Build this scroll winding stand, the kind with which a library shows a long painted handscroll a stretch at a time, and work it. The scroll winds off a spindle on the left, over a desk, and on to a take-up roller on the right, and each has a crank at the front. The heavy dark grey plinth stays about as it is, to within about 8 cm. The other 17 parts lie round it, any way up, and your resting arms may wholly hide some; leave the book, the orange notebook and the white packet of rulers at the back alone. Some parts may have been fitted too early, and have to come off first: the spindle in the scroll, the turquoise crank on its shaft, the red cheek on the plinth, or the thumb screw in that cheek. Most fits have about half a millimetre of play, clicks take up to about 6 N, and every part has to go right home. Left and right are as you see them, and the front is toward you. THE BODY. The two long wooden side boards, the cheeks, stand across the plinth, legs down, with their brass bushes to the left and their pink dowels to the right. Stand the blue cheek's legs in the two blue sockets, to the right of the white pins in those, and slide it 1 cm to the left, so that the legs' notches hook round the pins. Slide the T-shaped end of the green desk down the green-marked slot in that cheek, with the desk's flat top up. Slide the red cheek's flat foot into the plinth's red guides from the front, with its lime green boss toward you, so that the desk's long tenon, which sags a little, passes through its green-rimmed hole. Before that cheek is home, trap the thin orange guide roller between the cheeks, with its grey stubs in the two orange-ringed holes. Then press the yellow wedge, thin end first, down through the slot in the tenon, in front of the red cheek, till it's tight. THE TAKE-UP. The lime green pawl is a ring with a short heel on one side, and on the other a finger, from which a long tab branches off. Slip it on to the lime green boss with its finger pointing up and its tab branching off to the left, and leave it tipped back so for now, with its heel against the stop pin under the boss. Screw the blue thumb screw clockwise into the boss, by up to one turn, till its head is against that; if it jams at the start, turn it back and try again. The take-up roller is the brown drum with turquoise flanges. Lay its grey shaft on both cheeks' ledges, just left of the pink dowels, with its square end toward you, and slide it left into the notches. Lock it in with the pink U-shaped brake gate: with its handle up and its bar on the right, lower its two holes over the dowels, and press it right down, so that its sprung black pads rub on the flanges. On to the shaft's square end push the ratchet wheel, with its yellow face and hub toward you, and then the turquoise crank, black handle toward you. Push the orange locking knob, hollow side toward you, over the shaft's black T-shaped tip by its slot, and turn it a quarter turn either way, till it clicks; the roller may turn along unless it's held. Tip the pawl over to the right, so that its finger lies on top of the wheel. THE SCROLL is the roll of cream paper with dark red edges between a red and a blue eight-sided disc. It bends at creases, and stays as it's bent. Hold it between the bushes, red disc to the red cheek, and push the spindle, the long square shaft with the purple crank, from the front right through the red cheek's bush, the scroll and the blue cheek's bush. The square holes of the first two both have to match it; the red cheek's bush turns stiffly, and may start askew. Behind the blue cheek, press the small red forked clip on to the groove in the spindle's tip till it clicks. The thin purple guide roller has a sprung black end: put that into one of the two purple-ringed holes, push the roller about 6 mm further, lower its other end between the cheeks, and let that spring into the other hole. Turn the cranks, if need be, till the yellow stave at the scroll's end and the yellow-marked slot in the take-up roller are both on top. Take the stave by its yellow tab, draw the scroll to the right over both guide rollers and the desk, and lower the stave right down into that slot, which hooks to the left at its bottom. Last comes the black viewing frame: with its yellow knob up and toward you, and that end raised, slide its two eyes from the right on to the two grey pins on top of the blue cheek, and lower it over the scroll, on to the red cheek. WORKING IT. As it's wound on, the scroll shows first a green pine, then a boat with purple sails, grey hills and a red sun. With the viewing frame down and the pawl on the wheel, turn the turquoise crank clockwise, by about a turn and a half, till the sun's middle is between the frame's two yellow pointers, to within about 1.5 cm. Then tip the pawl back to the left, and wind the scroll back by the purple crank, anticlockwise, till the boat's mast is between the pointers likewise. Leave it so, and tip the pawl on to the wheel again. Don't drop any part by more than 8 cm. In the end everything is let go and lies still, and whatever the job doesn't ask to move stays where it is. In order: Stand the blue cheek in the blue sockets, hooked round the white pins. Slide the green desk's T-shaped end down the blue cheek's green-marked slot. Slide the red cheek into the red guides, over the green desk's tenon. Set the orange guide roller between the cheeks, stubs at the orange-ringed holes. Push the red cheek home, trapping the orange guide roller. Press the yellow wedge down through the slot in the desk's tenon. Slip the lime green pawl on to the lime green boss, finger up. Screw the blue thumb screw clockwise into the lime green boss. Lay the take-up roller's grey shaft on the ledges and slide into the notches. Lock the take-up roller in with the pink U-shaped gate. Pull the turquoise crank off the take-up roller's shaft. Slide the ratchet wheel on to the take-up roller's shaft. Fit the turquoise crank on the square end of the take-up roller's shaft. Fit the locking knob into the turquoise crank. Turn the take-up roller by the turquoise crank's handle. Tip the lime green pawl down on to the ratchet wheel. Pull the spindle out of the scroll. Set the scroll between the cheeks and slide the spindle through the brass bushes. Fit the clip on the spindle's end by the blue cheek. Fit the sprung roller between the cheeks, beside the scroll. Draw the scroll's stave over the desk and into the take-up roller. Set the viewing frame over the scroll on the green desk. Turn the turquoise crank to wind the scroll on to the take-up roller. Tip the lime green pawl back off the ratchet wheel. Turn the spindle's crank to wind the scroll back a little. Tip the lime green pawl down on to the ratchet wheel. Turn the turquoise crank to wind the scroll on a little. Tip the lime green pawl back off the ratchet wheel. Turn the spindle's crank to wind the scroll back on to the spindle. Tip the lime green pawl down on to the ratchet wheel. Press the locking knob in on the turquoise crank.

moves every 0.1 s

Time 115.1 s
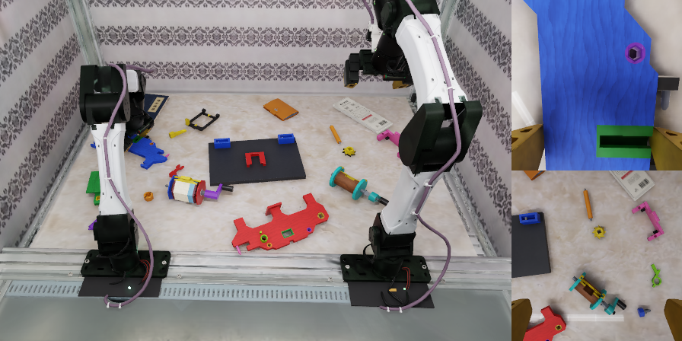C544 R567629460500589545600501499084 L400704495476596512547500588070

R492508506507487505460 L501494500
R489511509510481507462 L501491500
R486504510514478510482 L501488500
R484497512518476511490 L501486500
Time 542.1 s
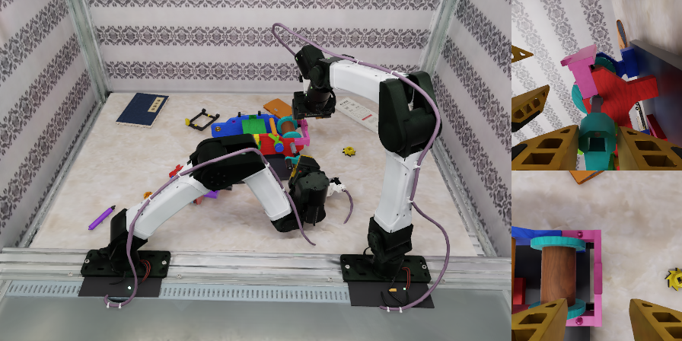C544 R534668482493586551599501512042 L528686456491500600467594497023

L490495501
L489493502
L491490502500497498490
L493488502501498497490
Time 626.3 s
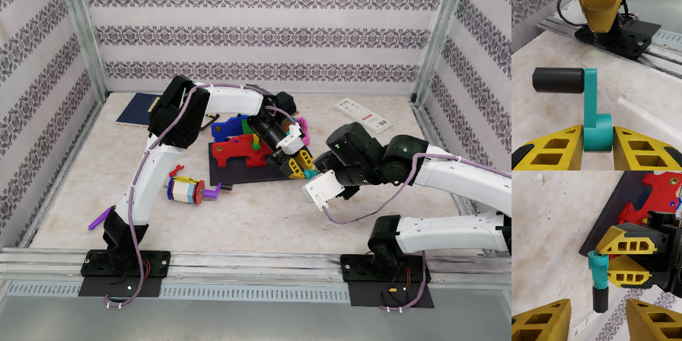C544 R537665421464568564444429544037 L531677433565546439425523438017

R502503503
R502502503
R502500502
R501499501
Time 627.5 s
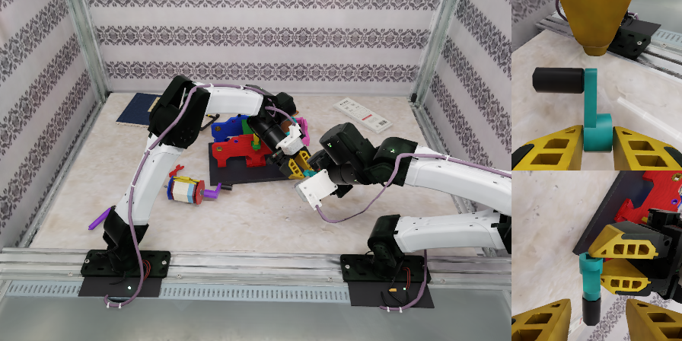C544 R534667426465566567442429540037 L530678433565546439425523438017

R479505513502494505500
R484504511501495505500
R490505506500497503500
R494503503499498503500
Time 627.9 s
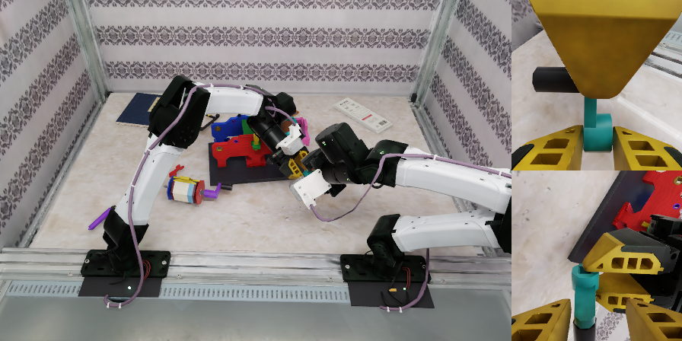C544 R532670429464566567442429539037 L530678433565547440425523438017

R497503502499499502500
R499505501498500501500
R499507500497500500500
R500509500497500500500
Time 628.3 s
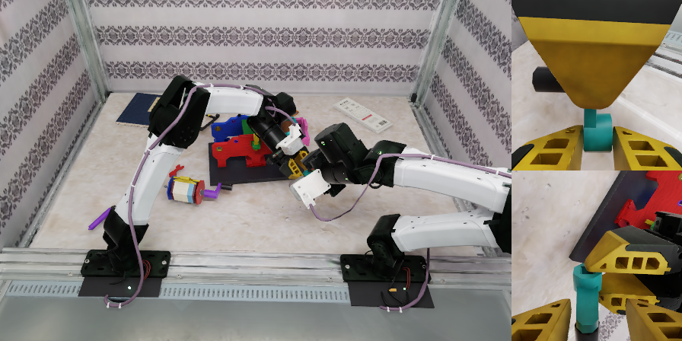C544 R532672430466566567442429541037 L530678433565547440425523438017

R502509500497501499500
R501507499
R499504499
R499502499
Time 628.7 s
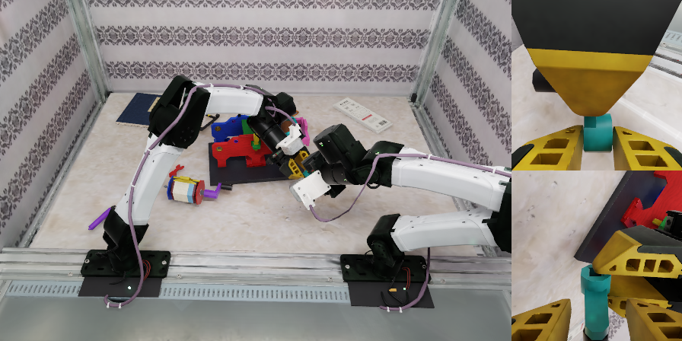C544 R533673430468568566441431542037 L530678433565547440425523438017

R499502498
R499502498
R499502498
R499501498
R498500499
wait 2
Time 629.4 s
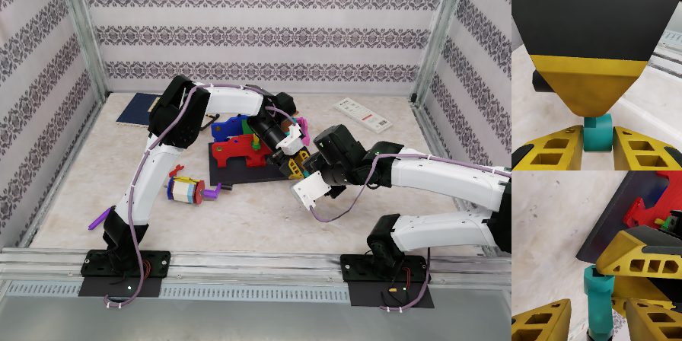C544 R533674430468568566441431543037 L530678433565547440425523438017

hold
R499500499499500501464
R499500500499500501464
R500499500500500501485
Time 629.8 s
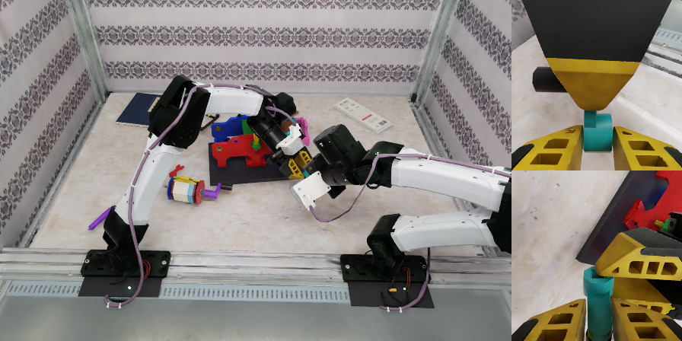C544 R533674430468568565441431543016 L530678433564547440425522437017

R500499500500500501486
R500499500500500501486
R500500500500500500486
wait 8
L501499500500500499514
L500499500500500499509
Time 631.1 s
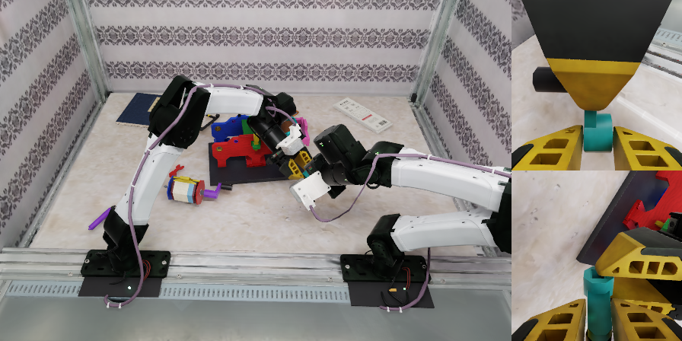C544 R533674430467568565441431543016 L530678433564547439425522437022

L500499500500500499508
L500499501
hold
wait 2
L495496507
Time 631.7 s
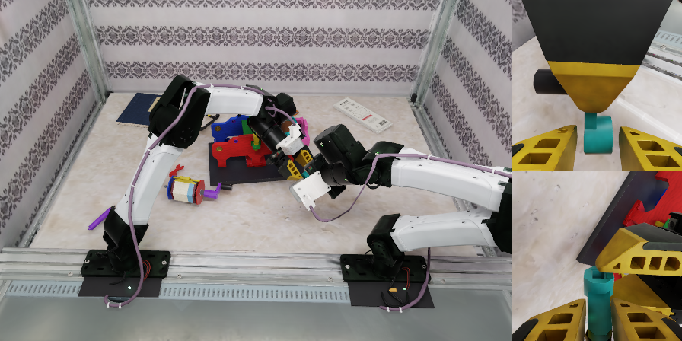C544 R533674430467568565441431543016 L530678433565546439425522437026

L490492511
L487490512
L488490512
L488493511
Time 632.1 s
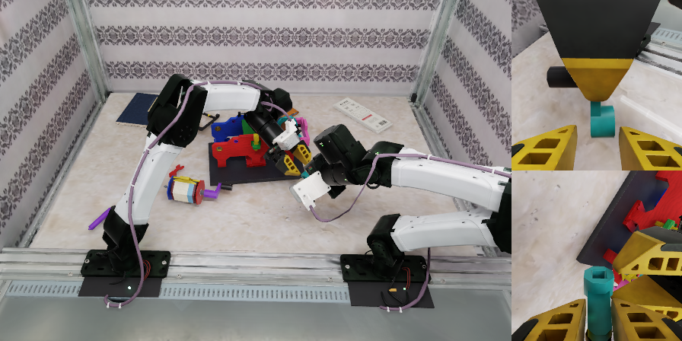C544 R533674430467568565441431543016 L528675435565546440426526438026

L489495508498500503500
L489495507498500503500
L489497507497500503500
L488501507497500504500
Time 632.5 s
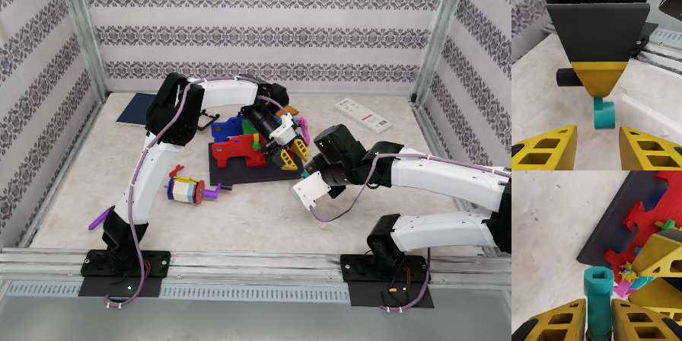C544 R533674430467568565441431543016 L526672437566546440425528439026

L489501507496500504500
L490503507496499504500
L492506505495499505500
L493509503495499505500
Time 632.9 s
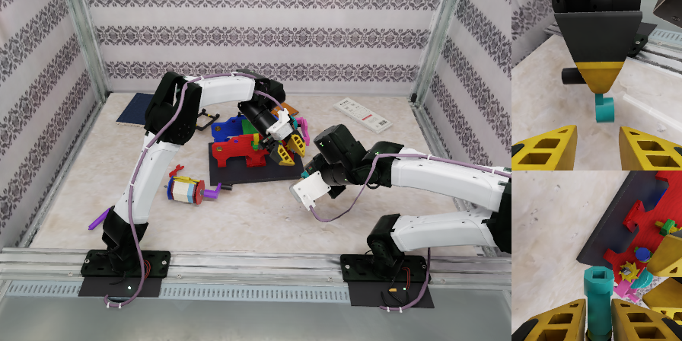C544 R533674430467568565441431543016 L525670439566546441425529440026

L495509503495499505500
L496510503496499505500
L496509503496499505500
L496509503496499505500
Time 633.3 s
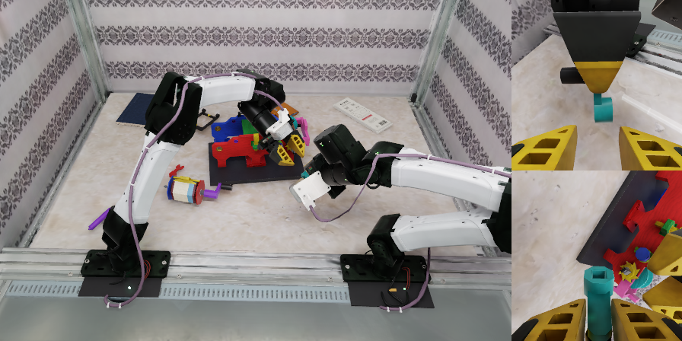C544 R533674430467568565441431543016 L524670439565546440425527439026

L496509503496499504500
L497506502497500503500
L498503500
hold
